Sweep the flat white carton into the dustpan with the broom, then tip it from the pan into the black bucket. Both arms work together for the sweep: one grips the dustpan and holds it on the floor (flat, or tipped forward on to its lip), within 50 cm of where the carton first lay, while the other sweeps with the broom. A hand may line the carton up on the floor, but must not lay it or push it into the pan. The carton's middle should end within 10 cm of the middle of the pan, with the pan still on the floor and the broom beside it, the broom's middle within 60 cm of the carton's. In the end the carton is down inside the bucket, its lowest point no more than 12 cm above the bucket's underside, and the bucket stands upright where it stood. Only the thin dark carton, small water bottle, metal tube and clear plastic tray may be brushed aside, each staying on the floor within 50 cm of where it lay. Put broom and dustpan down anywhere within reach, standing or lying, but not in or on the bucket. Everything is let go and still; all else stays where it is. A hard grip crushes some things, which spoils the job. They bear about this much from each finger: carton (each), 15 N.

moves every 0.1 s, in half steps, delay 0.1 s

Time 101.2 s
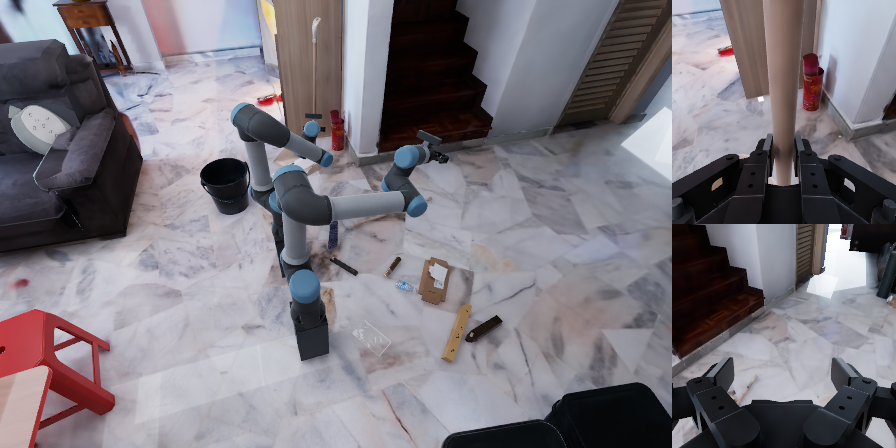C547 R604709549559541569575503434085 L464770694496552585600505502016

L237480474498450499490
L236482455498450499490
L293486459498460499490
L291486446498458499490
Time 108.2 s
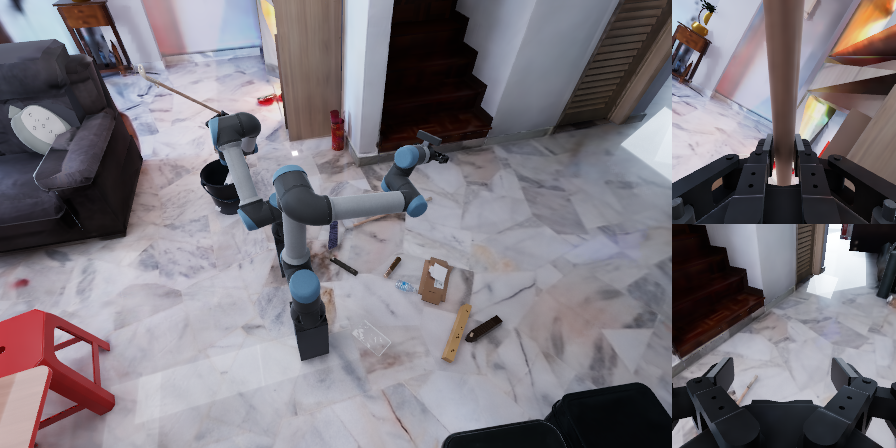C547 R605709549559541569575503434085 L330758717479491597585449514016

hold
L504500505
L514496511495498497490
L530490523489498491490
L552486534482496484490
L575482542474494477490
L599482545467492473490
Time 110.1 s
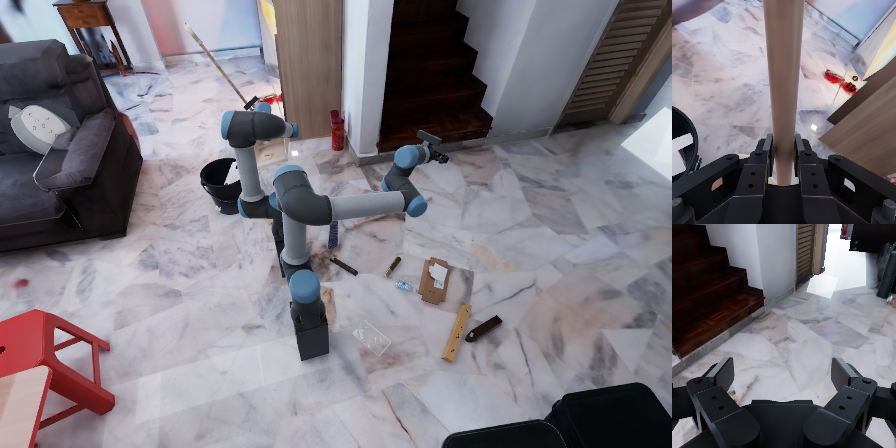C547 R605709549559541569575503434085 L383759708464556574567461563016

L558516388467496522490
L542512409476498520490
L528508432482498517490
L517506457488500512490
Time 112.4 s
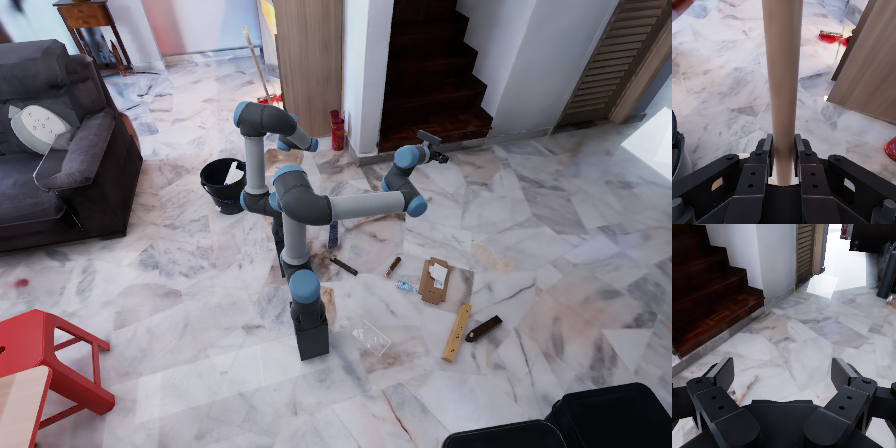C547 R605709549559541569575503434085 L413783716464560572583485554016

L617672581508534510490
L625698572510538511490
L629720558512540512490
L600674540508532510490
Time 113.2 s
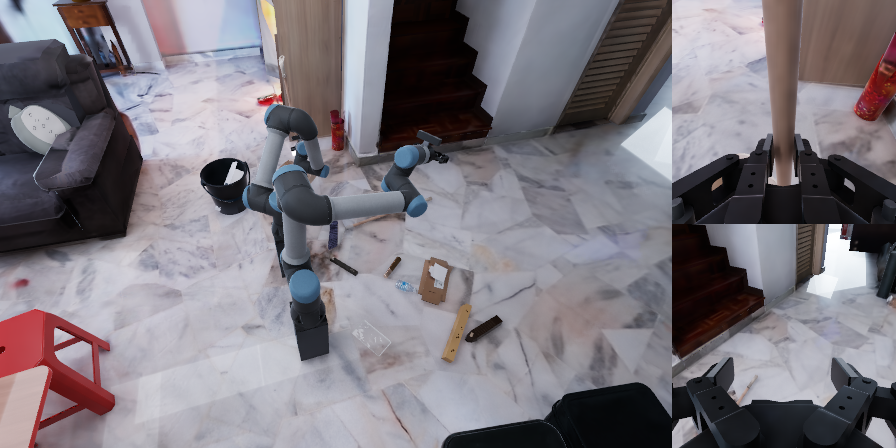C547 R605709549559541569575503434085 L440829732482552584596491526016

L569674468512530512490
L557652465511526509490
L543624465507522507490
L531590472506516506490
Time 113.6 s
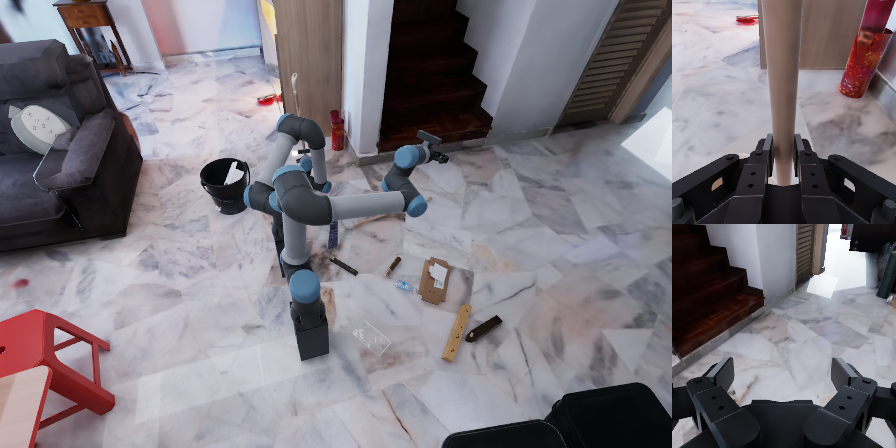C547 R605709549559541569575503434085 L449850729491548587599494514016

L519558481505510503490
L512534488503506502490
L508518495
L504508498
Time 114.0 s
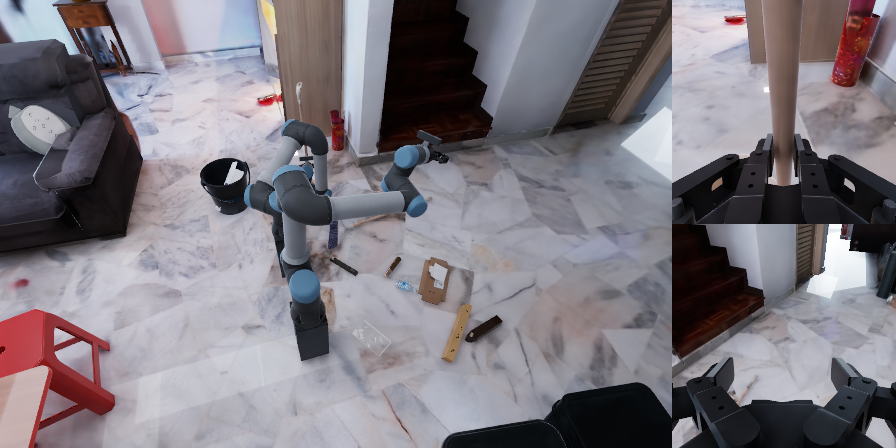C547 R605709549559541569575503434085 L452858726494546589600496509016

L502504501
hold
hold
hold
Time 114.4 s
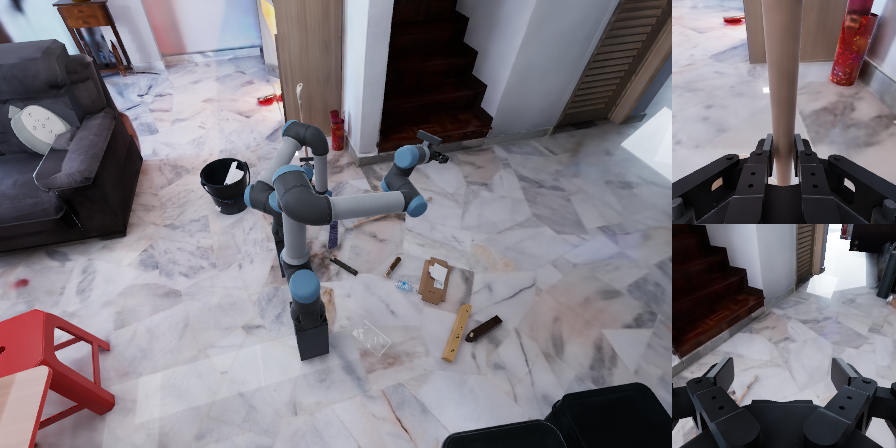C547 R605709549559541569575503434085 L452859725494545589600496508016

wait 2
L500502500
L498504499
L500508500
L500508500
L500508500
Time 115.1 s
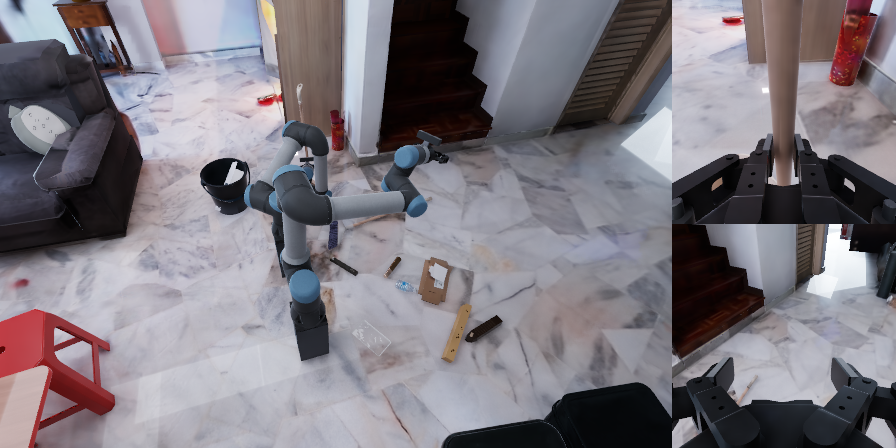C547 R605709549559541569575503434085 L452859726495545589600496508016

L500508500
L498508499
L498508499
L498508499
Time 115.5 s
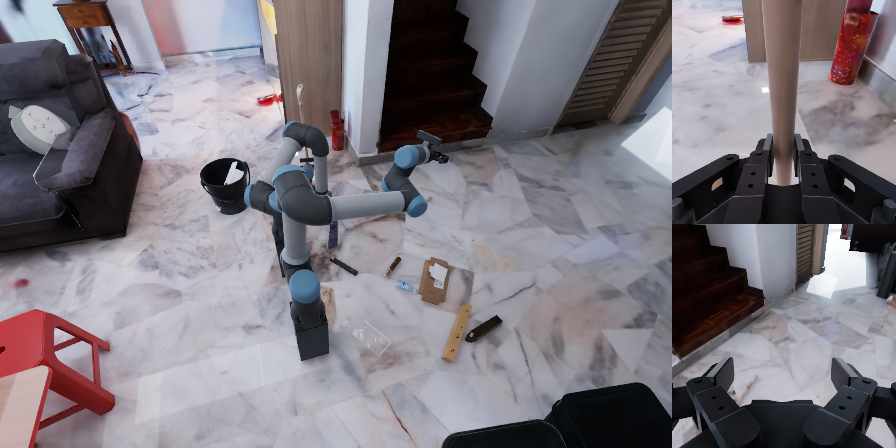C547 R605709549559541569575503434085 L452860726495545589600496508016

L500508500
L500508500
L500506500
L500502500500500500539
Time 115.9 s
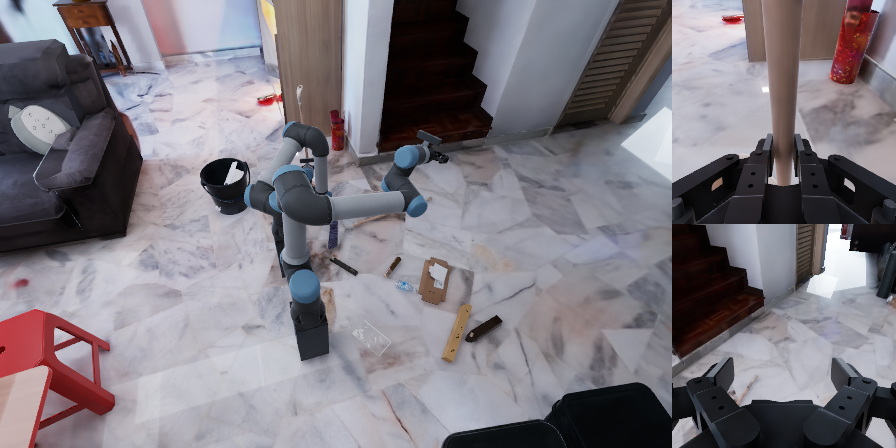C547 R605709549559541569575503434085 L452861726495545589600496508016

L500498500500500500539
L500498500500500500539
L500498500500500500539
L500498500500500500536
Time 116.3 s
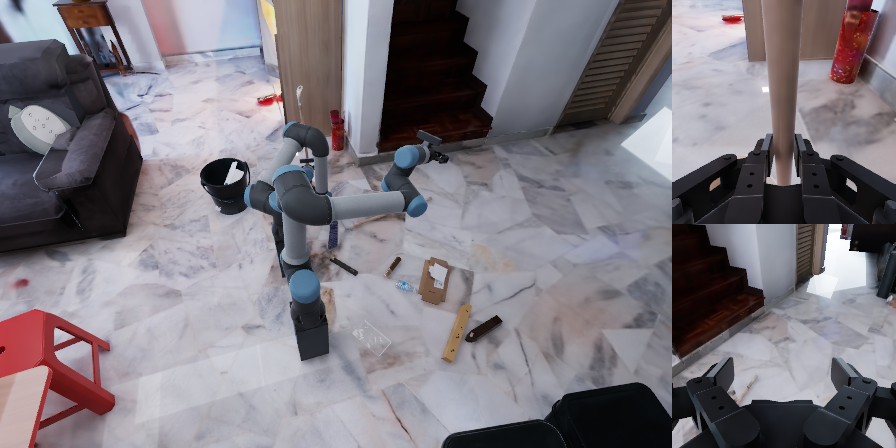C547 R605709549559541569575503434085 L452862726495545589600496508027

L500498500500500500521
L500498500500500500507
hold
hold
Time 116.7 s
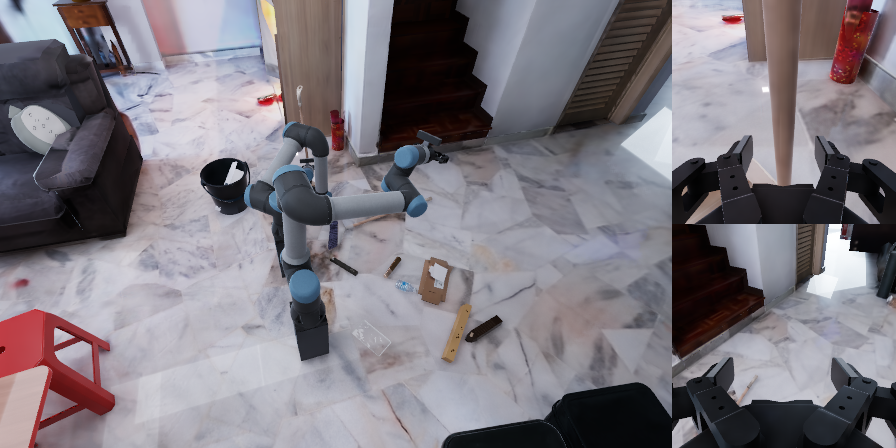C547 R605709549559541569575503434085 L452862726495545589600496508055

L503488476
L507466427
L508442380
L508434369
L504446394
L502462428
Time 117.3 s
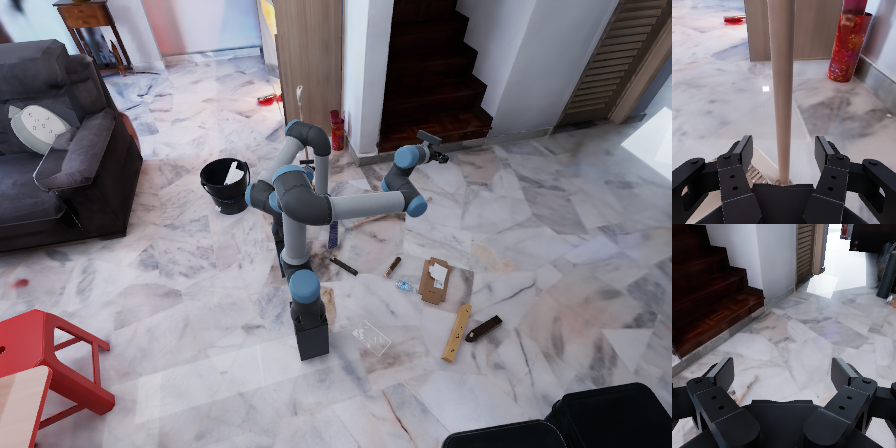C547 R605709549559541569575503434085 L453857715495545589600496508055

L501478461
L501488479
L501494491
L502496497
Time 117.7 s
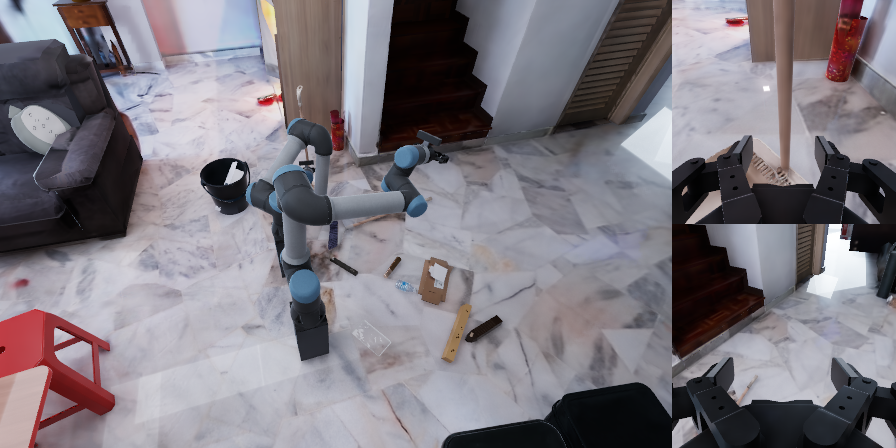C547 R605709549559541569575503434085 L453853708495545589600496508055

hold
hold
hold
hold
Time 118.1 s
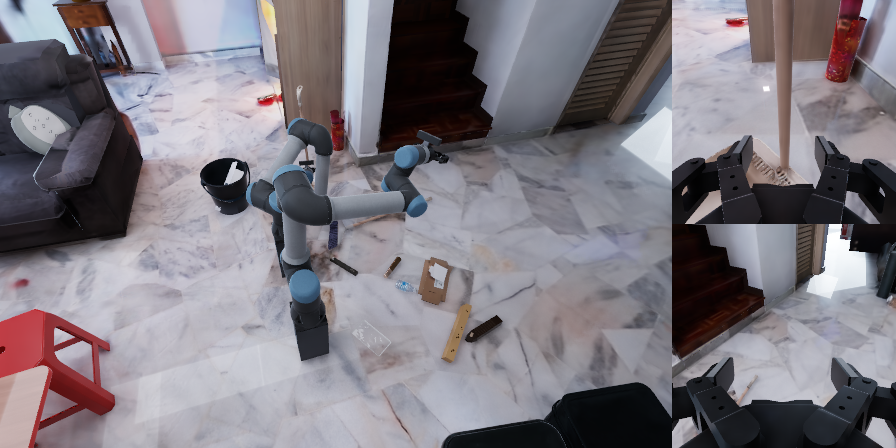C547 R605709549559541569575503434085 L453853708495545589600496508055

hold
hold
hold
hold
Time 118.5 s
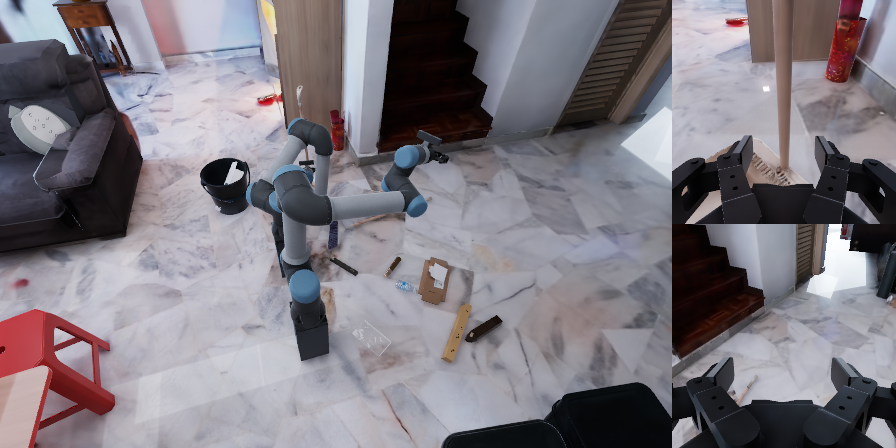C547 R605709549559541569575503434085 L453853708495545589600496508055

hold
hold
hold
hold
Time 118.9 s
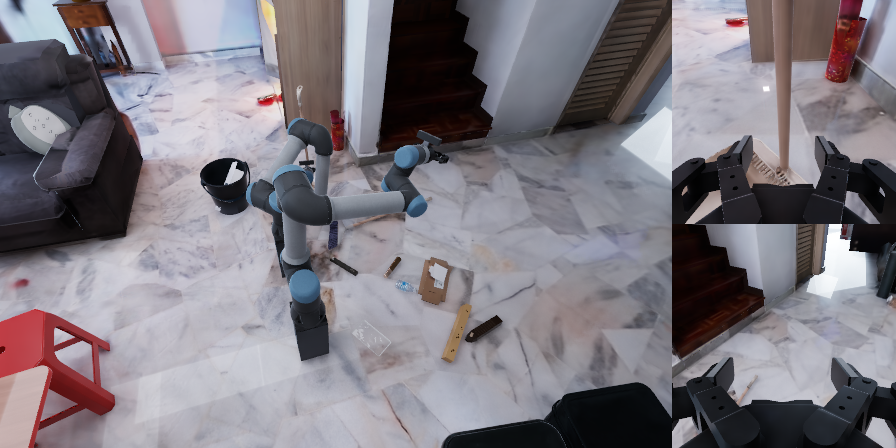C547 R605709549559541569575503434085 L453853708495545589600496508055

hold
hold
hold
hold
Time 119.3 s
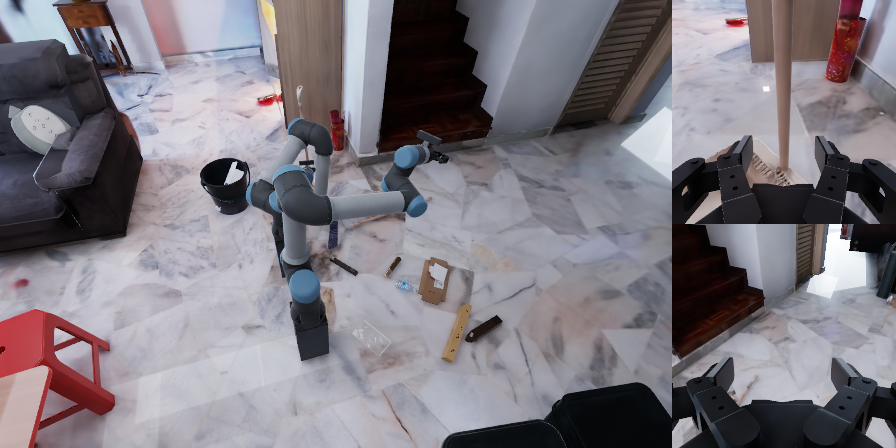C547 R605709549559541569575503434085 L453853708495545589600496508055

done
